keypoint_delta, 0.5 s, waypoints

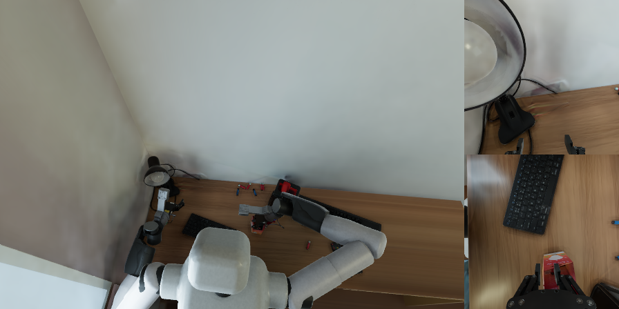R 139 1216 390, -35 93 3, 12 1 99, 22. L -258 1235 514, 17 58 80, 98 0 -21, 70. Camera 1362, 2 84 54, 100 -3 0

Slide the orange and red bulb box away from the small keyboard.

R552580431411435582457448572 L500500500505500500496500501
